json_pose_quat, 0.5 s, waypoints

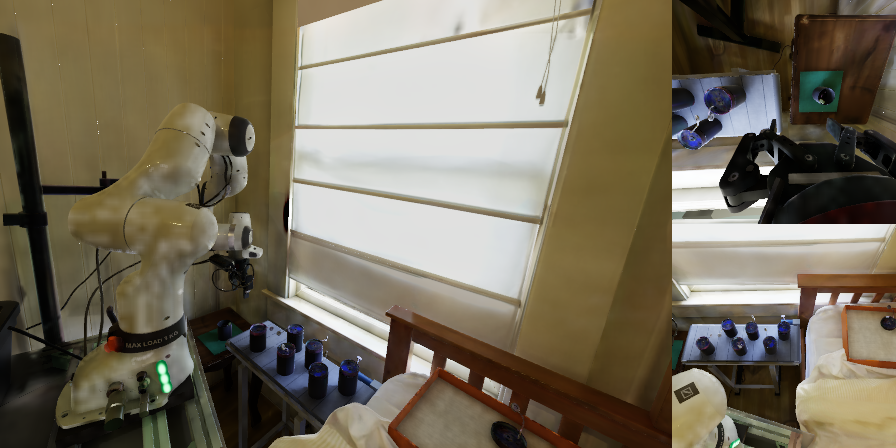R 309 440 -9, 0 -2 -100, -23 97 -2, 86. Camera -13 -613 556, 59 78 -22, 81 -58 7
{"arm": {"position": [0.309, 0.440, -0.009], "rotation": [0.001, -0.113, 0.994, -0.008], "gripper": 0.086}}

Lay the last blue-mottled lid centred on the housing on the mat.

{"arm": {"position": [0.356, 0.237, 0.035], "rotation": [0.001, -0.080, 0.997, -0.001], "gripper": 0.080}}
